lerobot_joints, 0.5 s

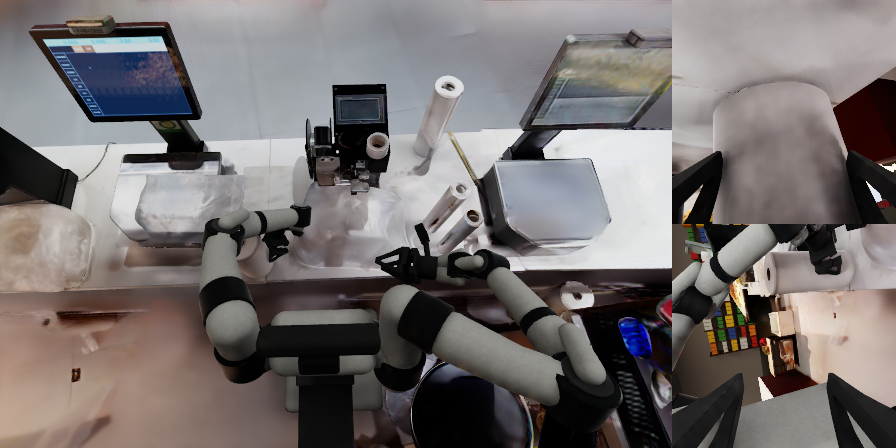R joints -57 120 -79 -139 112 48 -42, 191 -147 360, 18 92 -35, -8 -34 -94, 58. L joints -58 14 -97 -69 17 82 -58, 319 214 65, -43 44 -79, -84 -51 17, 83. Camera -15 -30 1208, 35 0 -94, -2 -100 -1
{"right_j1.pos": -56.7, "right_j2.pos": 120.1, "right_j3.pos": -79.2, "right_j4.pos": -139.5, "right_j5.pos": 112.1, "right_j6.pos": 47.7, "right_j7.pos": -41.7, "right_grip.pos": 64, "left_j1.pos": -58.2, "left_j2.pos": 14.4, "left_j3.pos": -96.7, "left_j4.pos": -69.1, "left_j5.pos": 16.8, "left_j6.pos": 82.1, "left_j7.pos": -58.2, "left_grip.pos": 92}

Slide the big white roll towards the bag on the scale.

{"right_j1.pos": -56.7, "right_j2.pos": 120.1, "right_j3.pos": -79.2, "right_j4.pos": -139.5, "right_j5.pos": 112.1, "right_j6.pos": 47.7, "right_j7.pos": -41.7, "right_grip.pos": 65, "left_j1.pos": -59.1, "left_j2.pos": 17.1, "left_j3.pos": -100.6, "left_j4.pos": -75.9, "left_j5.pos": 24.6, "left_j6.pos": 84.0, "left_j7.pos": -46.3, "left_grip.pos": 91}
